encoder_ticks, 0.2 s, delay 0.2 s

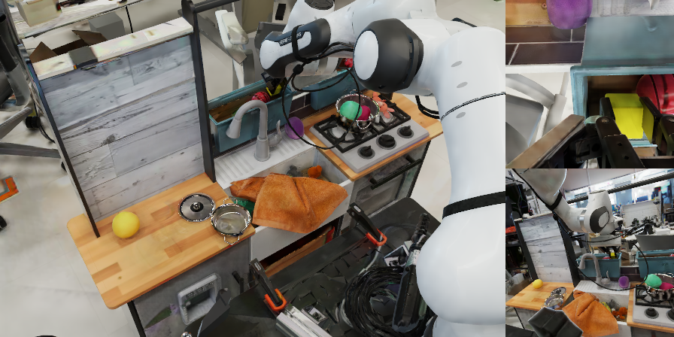R joints -24 63 12 -70 -4 154 -18, 808 -207 175, 38 2 -93, -1 100 2, 29. Camera -83 422 992, 59 -36 -72, -52 -85 0
1775,2767,2180,1248,2002,3800,1842,29

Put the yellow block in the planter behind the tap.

1775,2767,2181,1244,1996,3814,1833,44
